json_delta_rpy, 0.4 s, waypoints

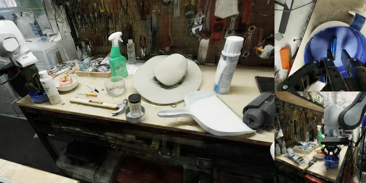R 433 71 36, 1 -5 -100, 93 38 -1, 22. Camera -53 -614 453, 79 26 -56, 27 -96 -6

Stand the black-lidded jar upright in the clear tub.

{"arm": {"position": {"x": -3.7, "y": -1.8, "z": 122.2}, "rotation": {"roll": 0.5, "pitch": -0.7, "yaw": 1.0}, "grip": 0.75}}
